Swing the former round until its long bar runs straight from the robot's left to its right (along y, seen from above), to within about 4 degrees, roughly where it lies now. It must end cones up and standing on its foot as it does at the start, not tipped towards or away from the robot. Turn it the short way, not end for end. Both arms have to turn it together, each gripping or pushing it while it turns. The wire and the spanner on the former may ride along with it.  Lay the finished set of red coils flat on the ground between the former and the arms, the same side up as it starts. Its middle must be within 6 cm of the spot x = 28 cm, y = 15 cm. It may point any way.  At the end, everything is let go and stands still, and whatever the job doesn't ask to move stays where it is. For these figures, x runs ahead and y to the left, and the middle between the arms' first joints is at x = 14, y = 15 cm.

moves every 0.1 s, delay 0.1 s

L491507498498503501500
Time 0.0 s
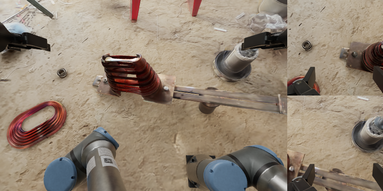C568 R582586323500587550600500500087 L415588325503589546600498497088

L483514495497507502500
L468527491494512502500
L461533490493516502500
L451542488490519502500
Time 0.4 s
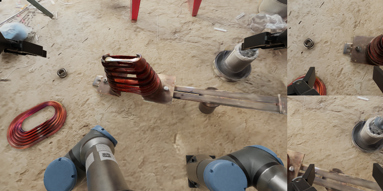C568 R582586323500587550600500500087 L405596322506591540599500485088

L448545486490520502500
L446549485489521503500
L446549485490521503500
L447549486491521504500
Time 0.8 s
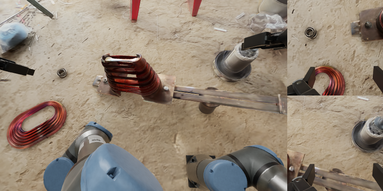C568 R582586323500587550600500500087 L387613317511596526591500459088

L447550486491520505500
L449551487492519506500
L449553487492519506500
L451554487493519505500
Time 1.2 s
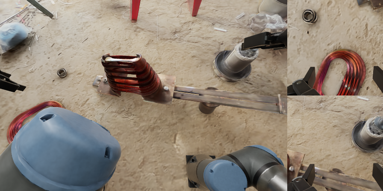C568 R582586323500587550600500500087 L368631313510599513579500438088

L452555487493518506500
L456558488494517506500
L459560489495516506500
L467561491496513505500
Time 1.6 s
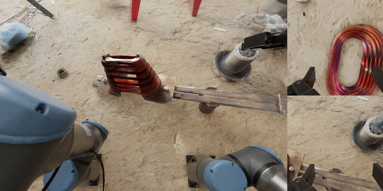C568 R582586323500587550600500500087 L352652308504600503563500422088

L472560493496510504500
L483552495498506503500
L490543497499504501500
L497523499
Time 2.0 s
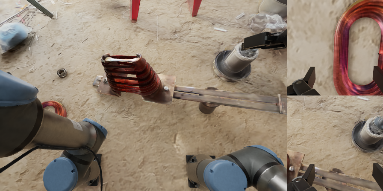C568 R582586323500587550600500500087 L344671306500600500555500417088

L498510500
hold
hold
L497509498500501500500
L495518495500502500500
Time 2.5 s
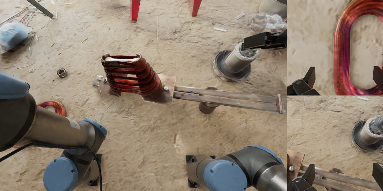C568 R582586323500587550600500500087 L344674306500600500555500416088

L495531494
L497536495
L498535498
L499530499
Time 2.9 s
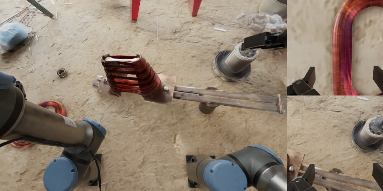C568 R582586323500587550600500500087 L342685304500600500553500415088

L500521500
L501517499
L500508500
L500504500
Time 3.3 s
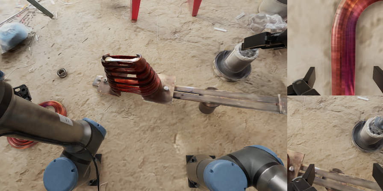C568 R582586323500587550600500500087 L342692304500600500553500415088

hold
hold
L500500500500501500460
L500500500500501500460
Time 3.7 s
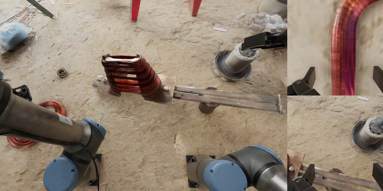C568 R582586323500587550600500500087 L342692304500600500553500415087

L500500500500501500460
L500500500500500500460
L500500500500500500460
L500500500500500500460
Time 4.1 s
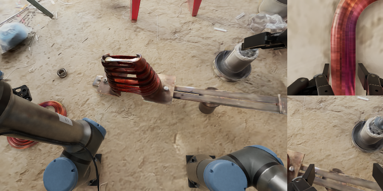C568 R582586323500587550600500500087 L342692304500600500553500415034

L500500500500500500466
L500500500500500500466
L500500500500500500466
hold
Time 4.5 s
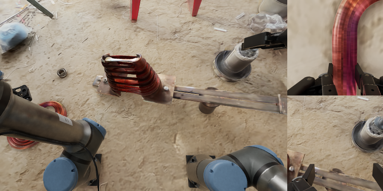C568 R582586323500587550600500500087 L342692304500600500553500415034

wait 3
L501490500
L502479500
L515466500
L527462499
L547466499500501501490
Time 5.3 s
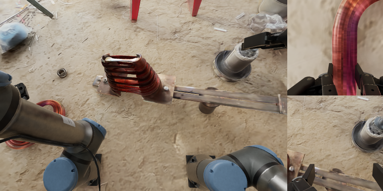C568 R582586323500587550600500500087 L347682304501600500553500415034

L556473499500503501490
L565482500500505500490
L566485500500506500490
L567490501500508500490
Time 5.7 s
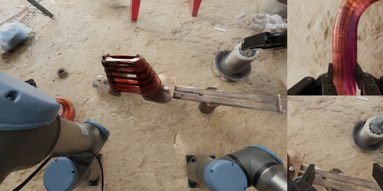C568 R582586323500587550600500500087 L368675304500600500549500413034

L567491501500510500490
L567493501500512500490
L567494502500513500490
L568496503500514501490
